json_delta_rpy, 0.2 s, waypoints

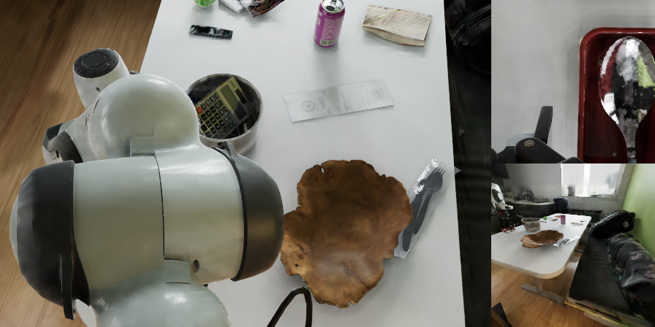R 439 455 36, 0 0 -100, -26 97 1, 88. Camera 133 -4 959, 42 26 -87, 53 -85 1

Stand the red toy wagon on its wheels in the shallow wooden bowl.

{"arm": {"position": {"x": -0.9, "y": -1.2, "z": -0.3}, "rotation": {"roll": -0.1, "pitch": -0.3, "yaw": -0.5}, "grip": 0.39}}
